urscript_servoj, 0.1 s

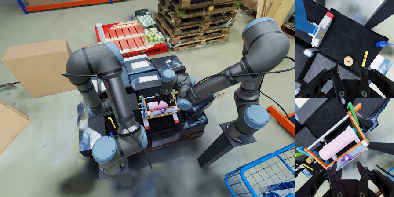R joints -23 -109 -121 -38 90 104, 312 6 259, 2 0 -100, -60 -80 -1, 70. L joints -79 -130 -134 -8 86 -201, 426 332 91, -5 -7 -100, -53 85 -3, 62. Camera -264 245 1146, 59 -12 -79, -22 -98 -1
servoj([-0.3950, -1.9107, -2.1167, -0.6619, 1.5777, 1.8204]) # right
rq_move(51) # right
servoj([-1.3728, -2.2746, -2.3346, -0.1366, 1.5068, -3.5057]) # left
rq_move(75) # left

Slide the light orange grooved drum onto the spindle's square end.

servoj([-1.3757, -2.3030, -2.3344, -0.0882, 1.5196, -3.4812]) # left
